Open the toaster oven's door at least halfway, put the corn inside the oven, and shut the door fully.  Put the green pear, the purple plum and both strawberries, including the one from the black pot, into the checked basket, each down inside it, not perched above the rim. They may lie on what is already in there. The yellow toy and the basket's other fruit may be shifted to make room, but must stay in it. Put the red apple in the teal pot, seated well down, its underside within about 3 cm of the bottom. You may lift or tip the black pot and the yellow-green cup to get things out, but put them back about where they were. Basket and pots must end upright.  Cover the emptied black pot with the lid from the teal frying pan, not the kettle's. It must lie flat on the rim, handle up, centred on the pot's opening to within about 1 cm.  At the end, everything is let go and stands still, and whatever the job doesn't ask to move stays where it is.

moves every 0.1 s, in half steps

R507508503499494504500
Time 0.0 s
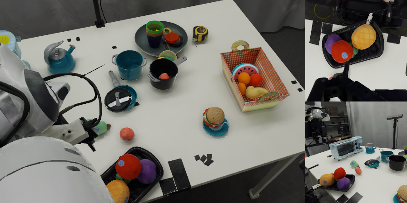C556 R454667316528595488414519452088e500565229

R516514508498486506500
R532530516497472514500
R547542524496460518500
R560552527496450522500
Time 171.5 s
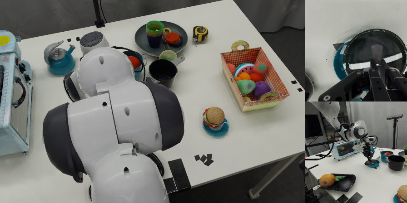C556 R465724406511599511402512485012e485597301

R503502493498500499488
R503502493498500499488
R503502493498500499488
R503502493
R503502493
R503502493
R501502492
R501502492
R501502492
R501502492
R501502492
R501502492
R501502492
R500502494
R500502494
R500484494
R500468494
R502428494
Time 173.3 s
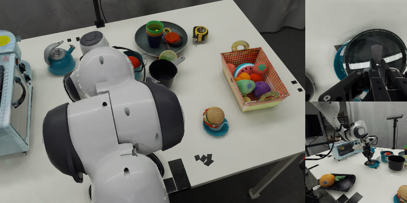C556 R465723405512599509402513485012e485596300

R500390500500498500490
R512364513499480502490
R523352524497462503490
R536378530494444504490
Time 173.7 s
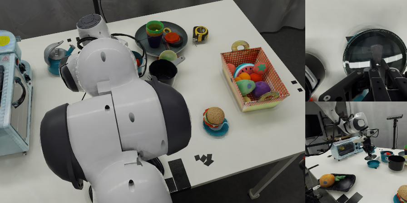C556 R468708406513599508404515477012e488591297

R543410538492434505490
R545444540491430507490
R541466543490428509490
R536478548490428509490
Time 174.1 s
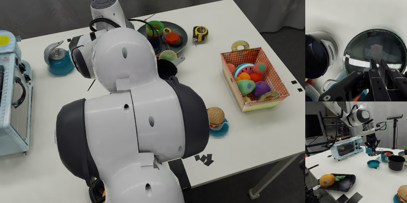C556 R478699410512599506417514446012e494590297

R530486552491428512490
R526488555491428512490
R525490559492428514490
R527488559492426514490
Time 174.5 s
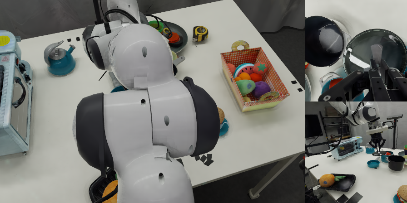C556 R486698415510599503440509420012e498594300

R528486562494426515490
R530486563496426516490
R530486563496428518490
R530486563497428518490
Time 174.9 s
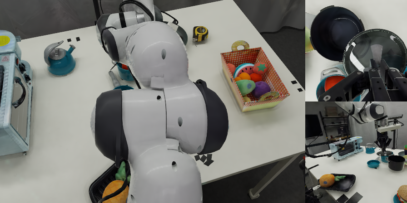C556 R494698420507600500471502404012e503599305

R529486564498428516490
R525486563500432517490
R524486562501436515490
R517486558503444516490
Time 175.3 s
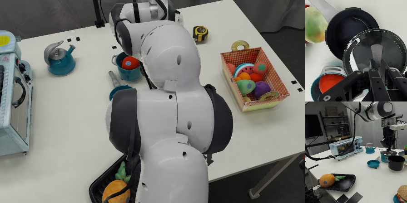C556 R501697424503600497502497400012e507606309

R514486554503450514490
R510488548504460512490
R505488543507468511490
R499488536507476509490
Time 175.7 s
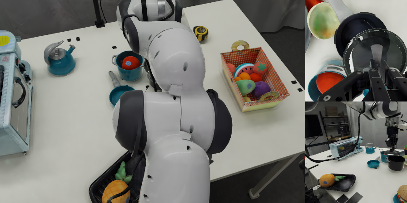C556 R504697428500600496518496402012e509612312

R493488529507484509490
R490486526506488507490
R489484524506490507490
R490484522506490507490
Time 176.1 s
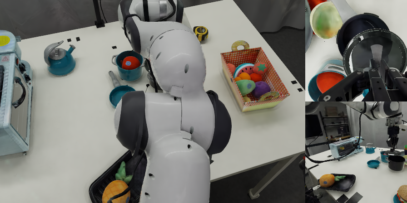C556 R505697429500600496521497402012e509614313

R490486522506492507490
R491490518506494507490
R494494511505496504490
R495498507
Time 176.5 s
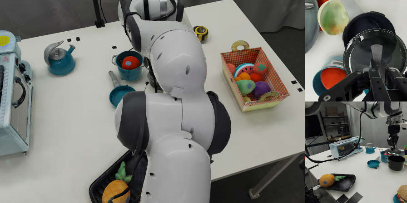C556 R504695431498600498524499403011e509615313

R497500503
R497500503
R497502503
R497502503
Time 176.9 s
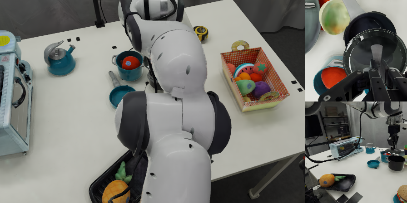C556 R504695431498600499525500403011e509615313

hold
hold
hold
R497500497
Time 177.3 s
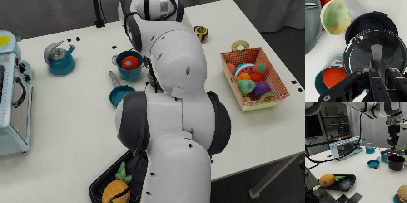C556 R504695432498600500525500403011e509615313

R498500495
R500500496
R500500496
R501498496
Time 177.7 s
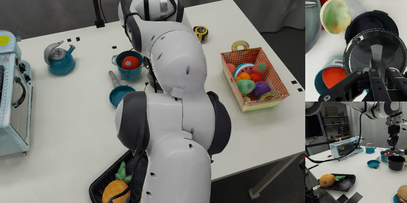C556 R503696432497600500524500403011e509615313

R501496496
R503496497
R503496497
R503496497
R501496496
R501496498
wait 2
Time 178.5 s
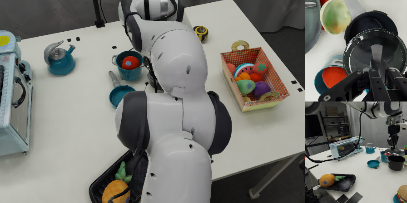C556 R503695431497600500524500403011e510614313

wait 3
R511504504
R524508509
R532518512
R535526515
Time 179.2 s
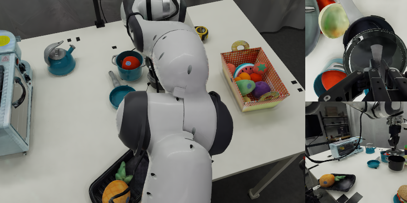C556 R506696431498600499524500403011e510614313

R528538517
R518544520
R509538522
R503534525
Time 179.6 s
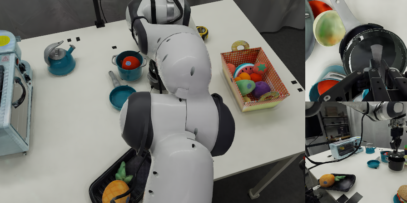C556 R509701431498600498523499403011e511616313

R502528524
R502528522
R500526522
R500528522
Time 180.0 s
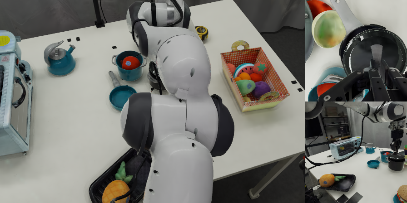C556 R509703431497600498523499403011e512618314

R501528520
R501526520
R502520518
R502514518
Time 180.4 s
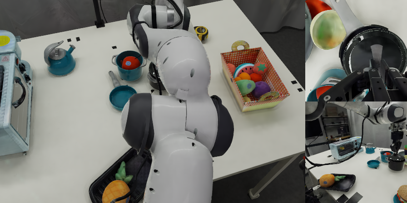C556 R509705431497600498523499403011e512619314

R502510518
R502510518
R502510518
R502508518
R501504515502498501525
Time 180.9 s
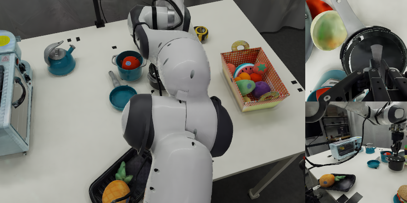C556 R510707432497600499524500403012e512620315

R500500513501500498525
R499496508501500498524
R499496502499500497514
R502496494
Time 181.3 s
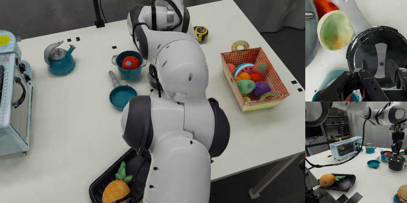C556 R509707435496600501524501403036e511623316

R505498491
R507498492
R507500494
R504500495
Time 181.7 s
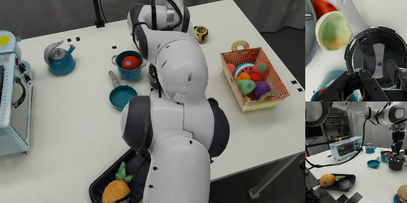C556 R509707434497600499524500403036e511623316

hold
hold
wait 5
R499486497
R499470497
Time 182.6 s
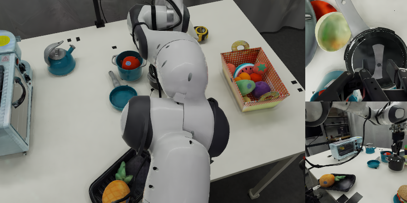C556 R510707434498600499525500403036e511622316

R500436487499500502512
R500402478499500502512
R501386464499500502531
R500384449499500502522
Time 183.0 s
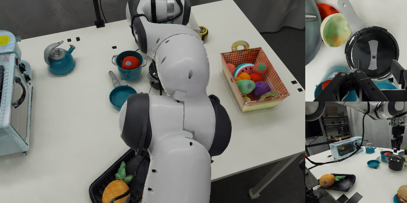C556 R510695433499600500525500403053e511617314

R499404440499502504534
R497422435498502506524
R493446440498502506520
R490462447497502507510
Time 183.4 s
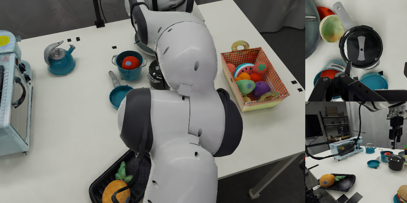C556 R512684428501600500525500403086e512606309

R487480461497502507500
R486490474499504508500
R486496482499504508500
R486498486501504509500
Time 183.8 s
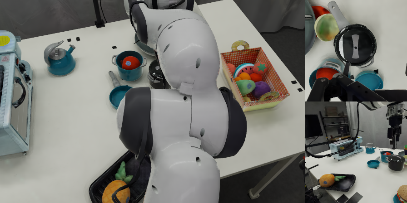C556 R512682425501600499526498403088e512603307

R485496488501504509500
R486494491501504509500
R489492494502504507500
R493492497502502505500
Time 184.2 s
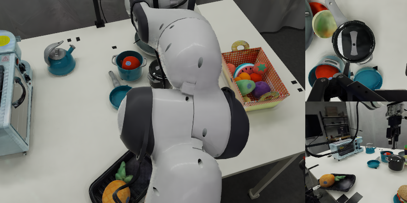C556 R511682423498600498524499403088e513602306

R496496499
hold
hold
R499504504
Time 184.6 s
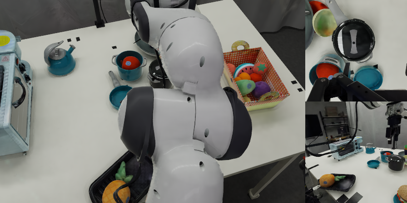C556 R510681423497600499524500403088e513601305

R500502504
R500502504
R500500504
R500500504
R500500504
R500500504
R500500504
R500500504
R500500504
R500500504
R500500504
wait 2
R499504502
R499504502
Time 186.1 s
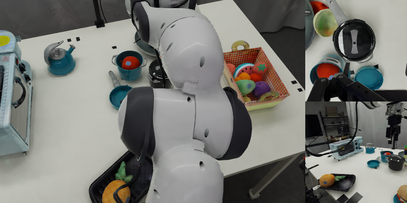C556 R510681423497600499524500403088e513601305

hold
hold
hold
hold
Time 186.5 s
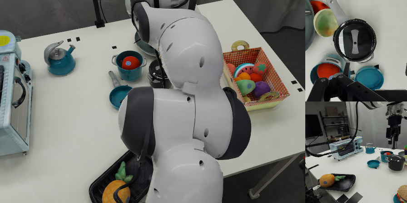C556 R510682424497600499524500403088e513601305

hold
hold
hold
R503500497
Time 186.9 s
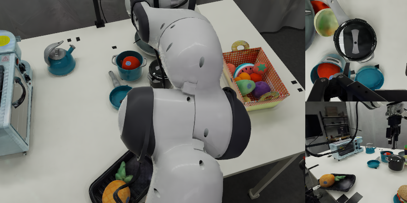C556 R510682424497600499524500403088e513601305

R503500497
hold
hold
hold
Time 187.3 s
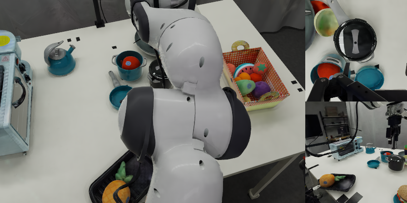C556 R510682424497600499524500403088e513601305

hold
hold
hold
hold
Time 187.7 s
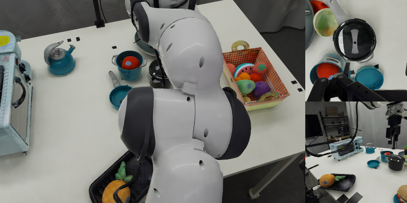C556 R510682424497600499524500403088e513601305

done
